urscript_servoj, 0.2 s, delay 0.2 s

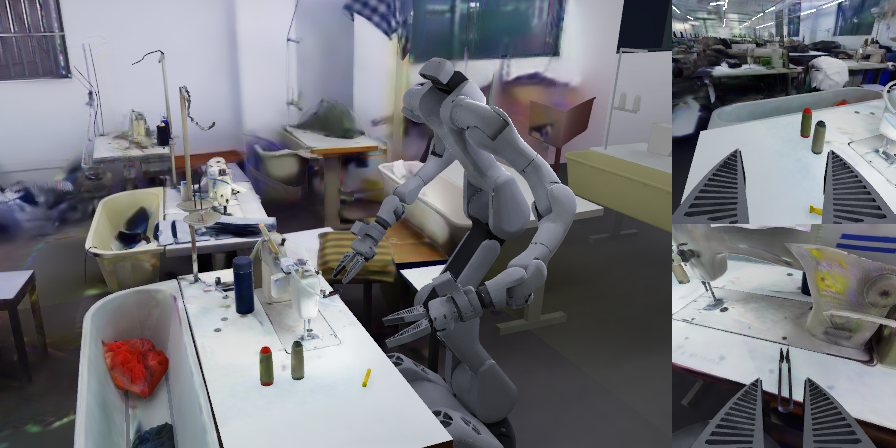R joints -107 -22 -6 -122 9 -13 -1, 287 -166 62, 73 23 -65, 30 -95 0, 48. L joints 94 30 -36 -91 -31 -5 -48, 392 483 213, 87 -31 -38, -33 -94 0, 97. Camera 970 1690 992, -32 -88 -34, -94 34 0
servoj([-1.8612, -0.3914, -0.1131, -2.1311, 0.1519, -0.2309, -0.0243]) # right
rq_move(153) # right
servoj([1.6393, 0.5272, -0.6337, -1.5929, -0.5365, -0.0896, -0.8368]) # left
rq_move(49) # left

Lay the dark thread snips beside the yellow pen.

servoj([-1.7889, -0.3792, -0.1363, -2.0742, 0.1500, -0.2417, -0.0218]) # right
rq_move(150) # right
rq_move(48) # left
